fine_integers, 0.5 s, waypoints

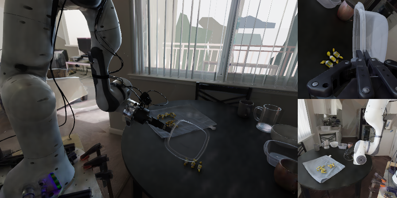R 466 -89 164, 53 -79 -30, -56 -60 58, 6. Camera 62 -544 570, 50 77 -39, 84 -54 1
46572,-8920,16405,19898,-3282,10107,646

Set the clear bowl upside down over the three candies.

48469,-13025,11065,18934,5655,5366,43
